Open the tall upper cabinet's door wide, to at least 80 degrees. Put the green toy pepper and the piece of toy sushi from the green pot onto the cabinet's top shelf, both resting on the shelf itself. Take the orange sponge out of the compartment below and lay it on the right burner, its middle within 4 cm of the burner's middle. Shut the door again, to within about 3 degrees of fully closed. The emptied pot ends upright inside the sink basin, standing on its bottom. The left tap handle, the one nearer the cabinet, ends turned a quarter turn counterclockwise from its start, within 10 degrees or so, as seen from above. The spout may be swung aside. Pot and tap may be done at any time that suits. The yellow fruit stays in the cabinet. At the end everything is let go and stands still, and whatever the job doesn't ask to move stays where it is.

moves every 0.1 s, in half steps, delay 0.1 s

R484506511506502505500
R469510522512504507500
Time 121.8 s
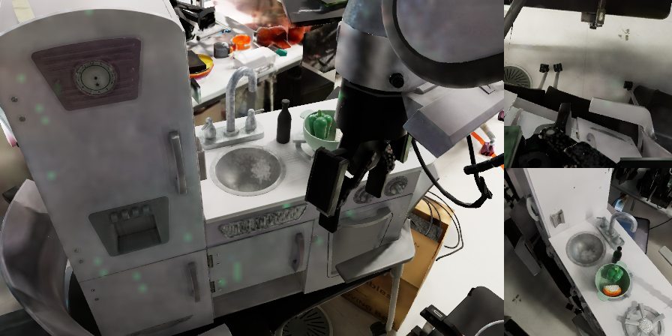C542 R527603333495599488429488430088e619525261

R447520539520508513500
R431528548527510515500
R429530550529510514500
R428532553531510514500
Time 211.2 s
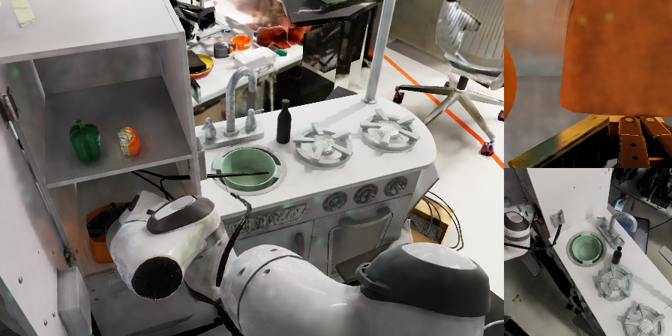C542 R425678407455542579413497451000e540613298

R540534430492502494500
R544534431492502494500
R542534439490502495500
R539534449492504494500
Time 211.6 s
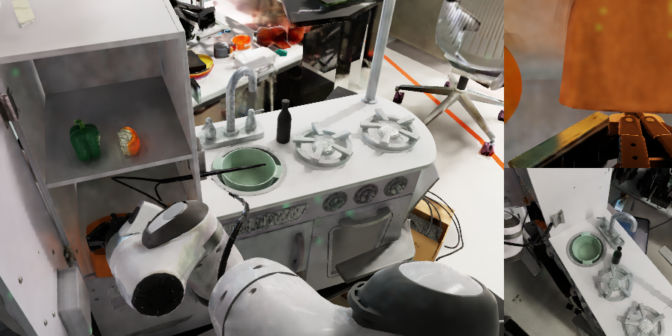C542 R428678399455543578412497452000e536608288

R533522463492502494500
R526510476494502495500
R522498483494500495500
R518486490
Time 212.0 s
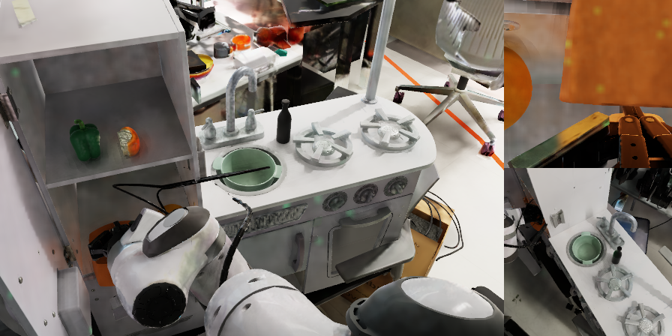C542 R430678394457545578412498453000e534604282

R518464490498500494500
R516442489500498494500
R521434479507492483540
R528432467513484473540
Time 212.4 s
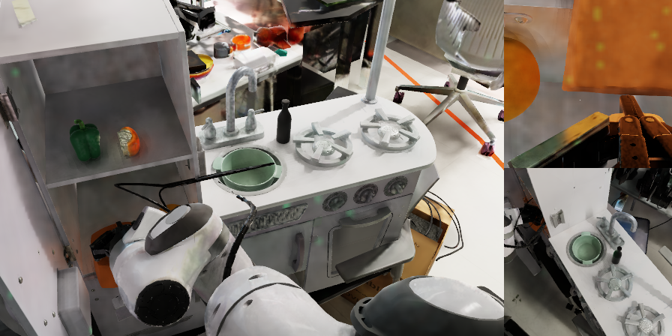C542 R432675392457547577412499452001e534600279

R536438460519478465540
R542440458523476460540
R546444459525476459540
R544444460527476458540
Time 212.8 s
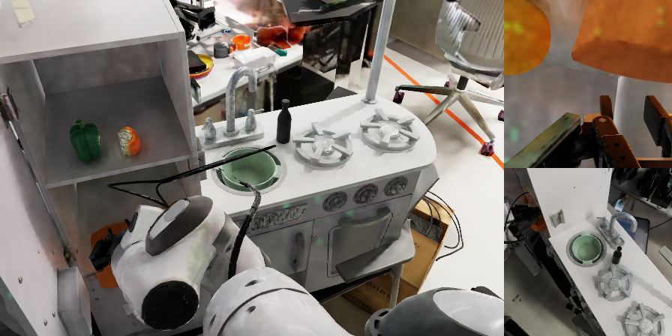C542 R436669385456548576420516443036e534594271

R540448461529476458540
R537454464531478457538
R528468469534480459529
R519480471536482460519
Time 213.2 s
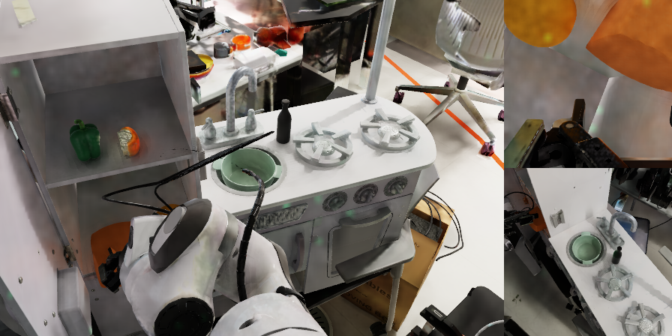C542 R442666378457548576433539437074e534592260

R510492478540484461510
R504500484545486462500
R497504489551486462500
R493504490554486463500e504576443
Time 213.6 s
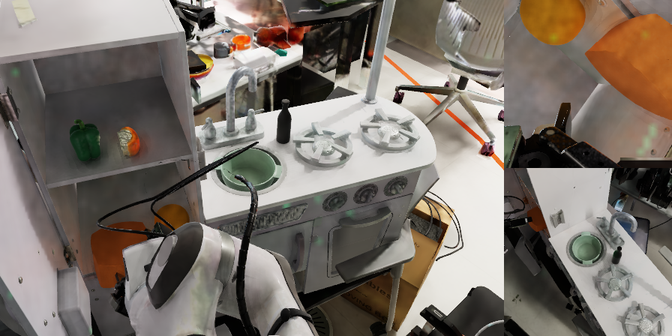C542 R445670371459546579448560439088e535594252

R488502489554486463500
R488500489554486465500
R486498488552486466500
R485498486552484466500
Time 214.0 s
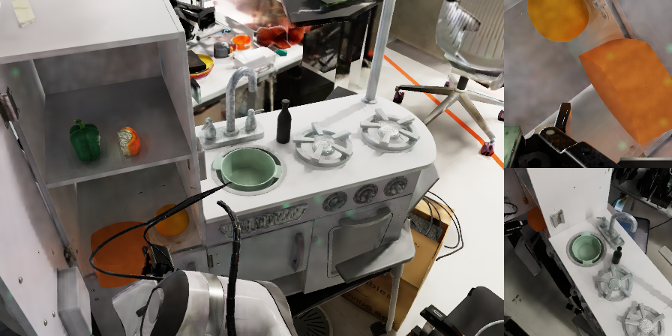C542 R447676367461536585466580450088e536603244

R483498491552484464500
R480498496548486465500e503528489
R478492502538490474500e499506502
R471490509531492478500
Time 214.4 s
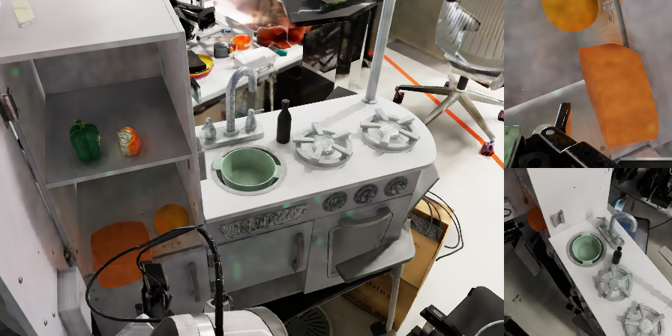C542 R449680364461526589485593466088e538610238

R462486513528494481500
R461486516526494482500
R460488518524494482500e485480540
R460492520522494483500e485478546
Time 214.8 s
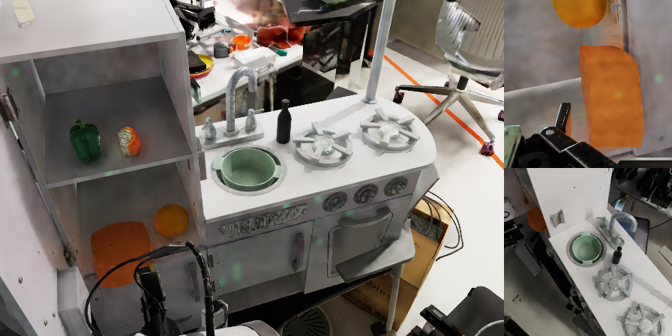C542 R449682364461520590497597477088e538611238

R460492520520496484500
R460482518516498489500
R461474516511498495500
R464468513506498500500
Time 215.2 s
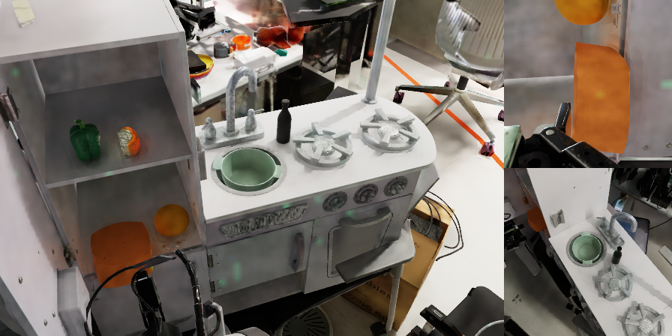C542 R448686365461517591506599485088e537611241

R468468512e490470528
R470468511e492472528
R470470511
R474474510
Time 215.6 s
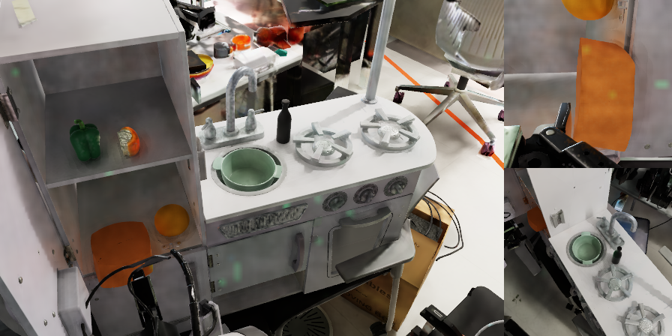C542 R447684365461515591507599487088e537610242

R481484508
R493494504
hold
R503508497
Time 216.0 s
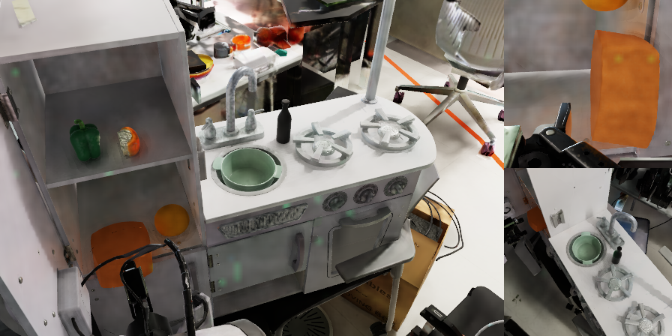C542 R444681367461514591505599486088e536607245

R503508495
R503504497
hold
hold
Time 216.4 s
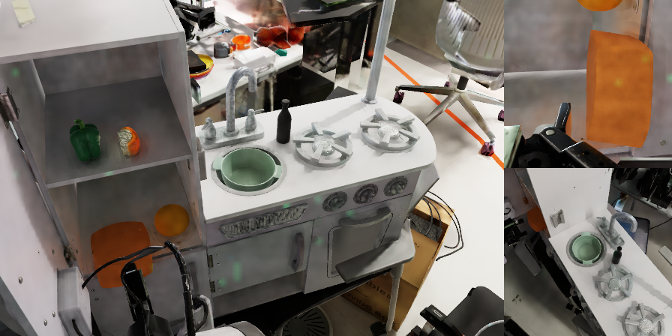C542 R444682366461515591506599486088e536607245

hold
R498498507
R496498514
R488498531
R480498546e489500553
R472498560e486500571
R468502566
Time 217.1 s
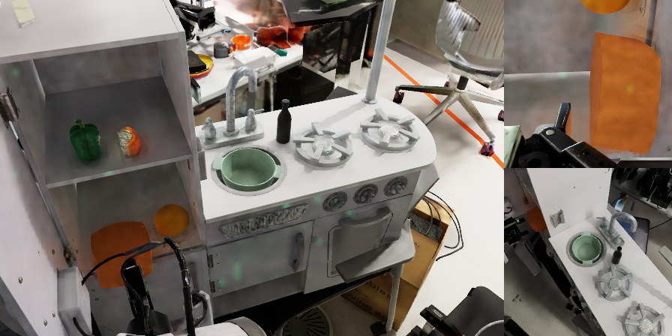C542 R443681369461514591506599488088e535607247

R470506555
R473506542
R477508521
R481510508e496496528
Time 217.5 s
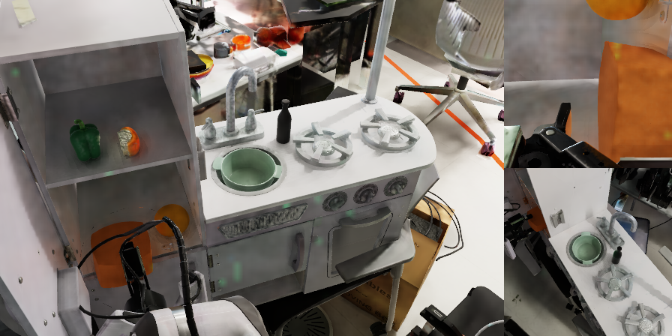C542 R441680378461513591505599488088e534607256

R487512500499498498460e497496520
R491512498498500499460
R496510499498500501460
R496506501496500501460
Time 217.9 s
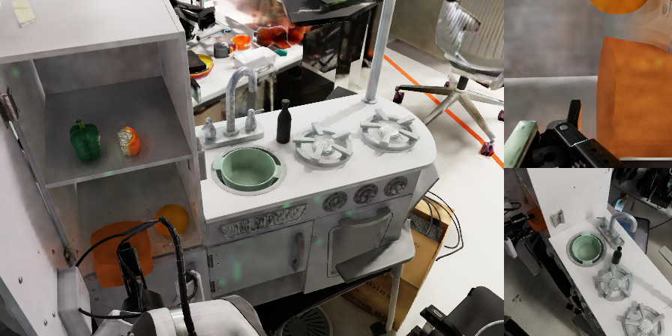C542 R439681378461513591506599489070e533608258

R499504502496500501460
R499502502498502501460
R501502502498502501460
R500502500498500501460
